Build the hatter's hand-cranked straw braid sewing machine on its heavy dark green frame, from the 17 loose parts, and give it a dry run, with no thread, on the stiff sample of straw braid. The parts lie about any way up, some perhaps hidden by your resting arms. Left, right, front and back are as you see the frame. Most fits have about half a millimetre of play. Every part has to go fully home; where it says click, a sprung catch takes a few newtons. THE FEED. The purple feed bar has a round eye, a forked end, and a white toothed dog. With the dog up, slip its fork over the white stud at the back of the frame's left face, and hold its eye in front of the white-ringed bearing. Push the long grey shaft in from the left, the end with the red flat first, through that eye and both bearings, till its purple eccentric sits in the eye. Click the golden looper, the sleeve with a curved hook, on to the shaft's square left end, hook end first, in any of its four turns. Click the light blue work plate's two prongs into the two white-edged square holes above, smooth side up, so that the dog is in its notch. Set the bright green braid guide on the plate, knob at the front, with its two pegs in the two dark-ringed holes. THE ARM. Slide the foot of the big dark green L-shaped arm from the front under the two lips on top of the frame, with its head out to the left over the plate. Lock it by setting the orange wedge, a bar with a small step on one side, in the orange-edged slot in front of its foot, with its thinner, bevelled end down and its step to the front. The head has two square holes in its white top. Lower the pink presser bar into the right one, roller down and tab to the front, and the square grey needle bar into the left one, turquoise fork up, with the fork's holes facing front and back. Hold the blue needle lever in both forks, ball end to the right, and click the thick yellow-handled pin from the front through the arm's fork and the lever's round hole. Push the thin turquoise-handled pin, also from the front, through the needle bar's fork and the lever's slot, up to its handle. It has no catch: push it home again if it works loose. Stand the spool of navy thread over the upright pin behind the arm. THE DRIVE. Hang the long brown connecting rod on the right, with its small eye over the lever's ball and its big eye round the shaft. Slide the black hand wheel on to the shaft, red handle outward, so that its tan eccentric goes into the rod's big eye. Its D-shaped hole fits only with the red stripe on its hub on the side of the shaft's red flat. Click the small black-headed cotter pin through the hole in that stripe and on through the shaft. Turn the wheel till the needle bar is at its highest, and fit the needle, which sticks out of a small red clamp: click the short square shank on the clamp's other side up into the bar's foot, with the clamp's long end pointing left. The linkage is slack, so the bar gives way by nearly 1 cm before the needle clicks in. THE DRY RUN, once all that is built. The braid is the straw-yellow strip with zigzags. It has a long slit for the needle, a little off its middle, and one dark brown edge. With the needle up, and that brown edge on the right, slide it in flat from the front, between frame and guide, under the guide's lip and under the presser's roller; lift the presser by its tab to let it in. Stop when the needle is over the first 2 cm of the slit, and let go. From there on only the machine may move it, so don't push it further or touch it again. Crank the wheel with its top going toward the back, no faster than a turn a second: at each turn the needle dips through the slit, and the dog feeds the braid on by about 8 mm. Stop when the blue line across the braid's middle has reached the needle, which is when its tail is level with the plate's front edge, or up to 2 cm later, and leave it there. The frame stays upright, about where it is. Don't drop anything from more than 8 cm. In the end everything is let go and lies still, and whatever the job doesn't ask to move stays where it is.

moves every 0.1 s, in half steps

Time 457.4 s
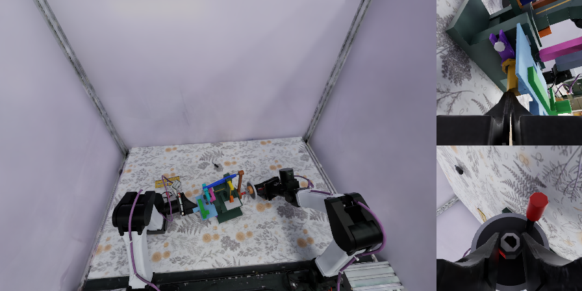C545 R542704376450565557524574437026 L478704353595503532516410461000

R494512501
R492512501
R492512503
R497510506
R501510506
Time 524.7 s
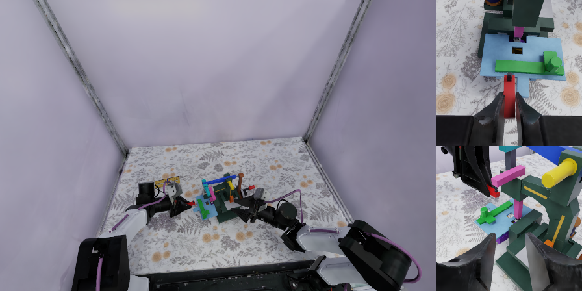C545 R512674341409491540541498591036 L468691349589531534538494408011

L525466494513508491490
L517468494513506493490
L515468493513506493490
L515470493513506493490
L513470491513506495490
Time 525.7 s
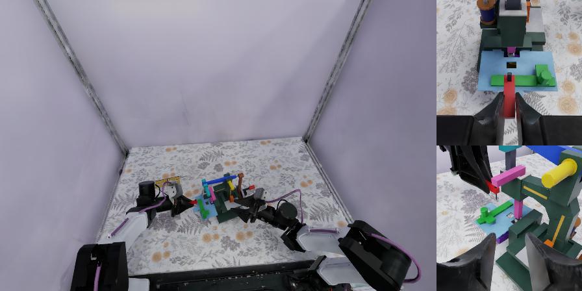C545 R512674341409491540541498591036 L471686349591525533535499406011

L500504502
L498504502
L498504502
L498504502
L498504502
L498504502
L498504502
L498504502
L500504500
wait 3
L506500501501498506490
L514498501503498510490
L526500504503496510490
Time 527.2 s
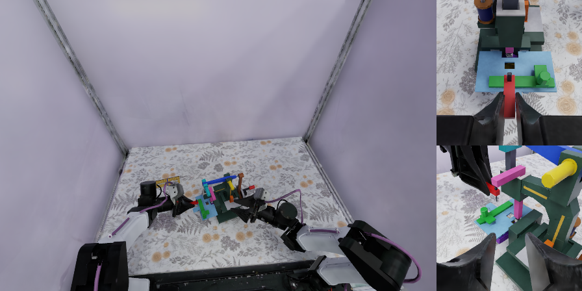C545 R512674341409491540541498591036 L472687348591527532534499406011

L529498511503496508490
L529496517503494506490
L524496522506492505490
L516498522506492503490
L514502521506492503490
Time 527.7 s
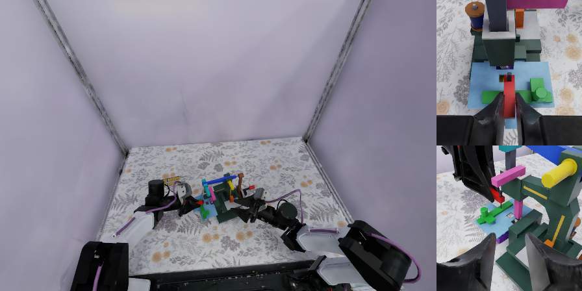C545 R512674341409491540541498591036 L478687349590529531533500406011

L512506521504492502490
L514508517502494502490
L511508515502494500490
L511506515502494500490
L511502515504494500490
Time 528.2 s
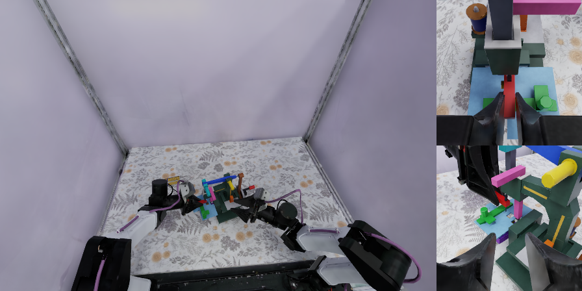C545 R512674341409491540541498591036 L481688351590529532534500406011

L511502513504494502490
L507502513504494502490
L503500512504494502490
L499502512504494500490
L499500510
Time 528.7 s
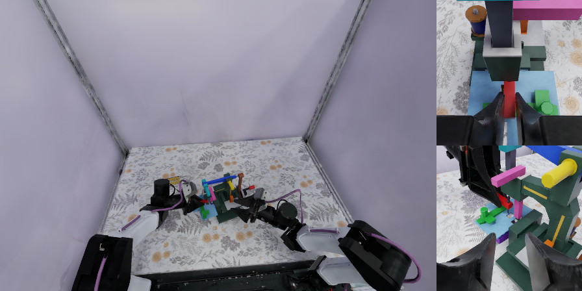C545 R512674341409491540541498591036 L482689351590530532534500406011

L499500510
L499500508
L499500506
L500500504
hold
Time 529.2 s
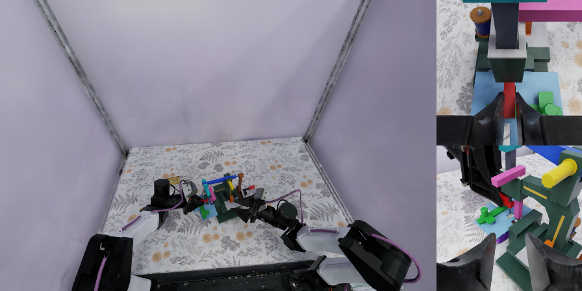C545 R512674341409491540541498591036 L482688352589529535536502407011

hold
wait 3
L500500498500502502490
L500498498500504502490
hold
hold
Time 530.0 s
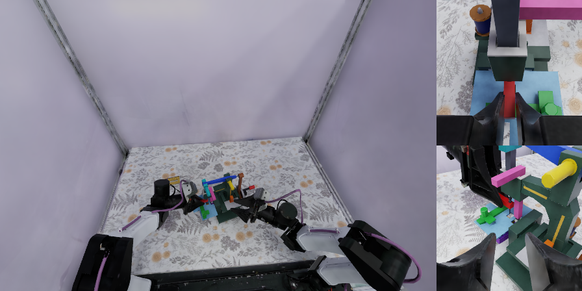C545 R512674341409491540541498591036 L482689352589530535536501407011

L502496500
L502492502
L502490504
L502490504
L502490504
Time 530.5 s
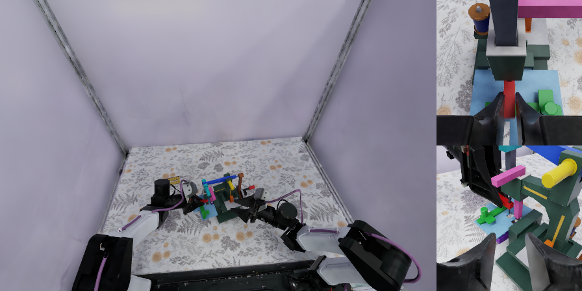C545 R512674341409491540541498591036 L482689352589531534535502406011

L502494502
L502496500
hold
hold
hold
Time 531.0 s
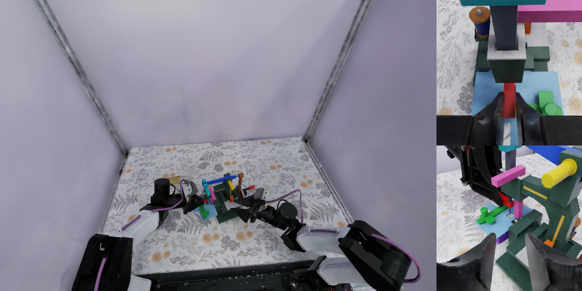C545 R512674341409491540541498591036 L482688352589530534535502406011

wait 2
L500498500
L500496502
L500494502
L498494502
L496496500
L496498500
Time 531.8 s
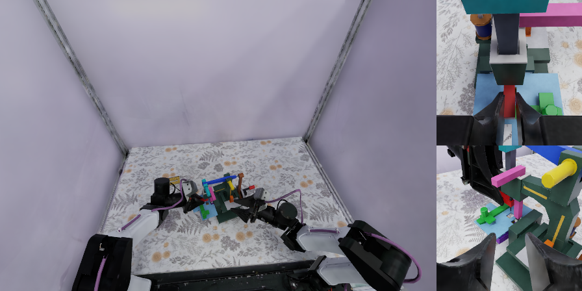C545 R512674341409491540541498591036 L482688352589530533534502406011

L496498500
L496498500
L496498500
L496498500
hold
